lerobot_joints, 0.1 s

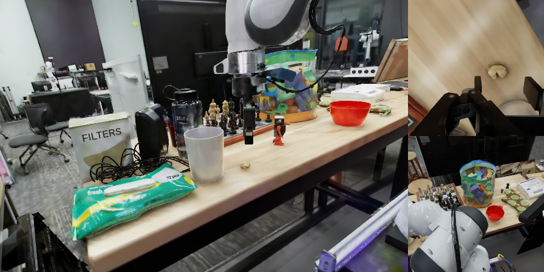R joints 15 -20 18 -152 8 133 -26, 339 215 84, 0 0 -100, -79 61 0, 55. Camera -66 584 277, 82 -47 -31, -52 -85 -9
{"j1.pos": 14.8, "j2.pos": -19.8, "j3.pos": 18.0, "j4.pos": -152.0, "j5.pos": 7.9, "j6.pos": 133.4, "j7.pos": -25.6, "grip.pos": 63}

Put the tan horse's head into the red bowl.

{"j1.pos": 14.9, "j2.pos": -18.8, "j3.pos": 18.6, "j4.pos": -152.1, "j5.pos": 7.8, "j6.pos": 134.5, "j7.pos": -24.7, "grip.pos": 62}
